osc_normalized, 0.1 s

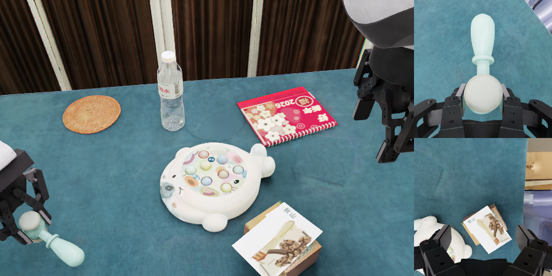R 326 -253 310, -1 -1 -100, -100 -2 1, 75. L 339 288 108, -17 -26 -95, -83 56 -1, 35. Camera -3 -9 665, 69 -3 -72, -6 -100 -2

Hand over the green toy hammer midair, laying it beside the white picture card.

[-0.005, 0.014, -0.017, 0.016, 0.001, 0.000, -0.76, -0.013, -0.095, 0.000, -0.004, 0.000, 0.046, 1.00]
